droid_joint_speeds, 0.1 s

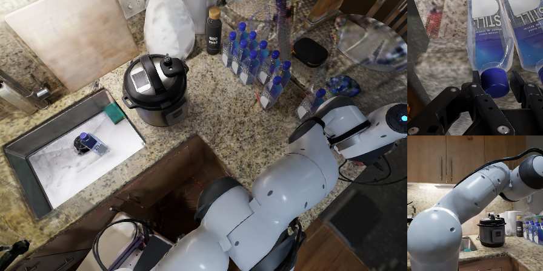R joints -17 51 -16 -63 20 141 -10, 794 -401 324, 44 -22 -87, 45 90 0, 40. Camera 235 -37 1068, 35 18 -92, 45 -89 0

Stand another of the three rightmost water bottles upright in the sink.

[-0.02, 0.01, 0.01, 0.04, 0.00, -0.13, 0.02, 1.00]
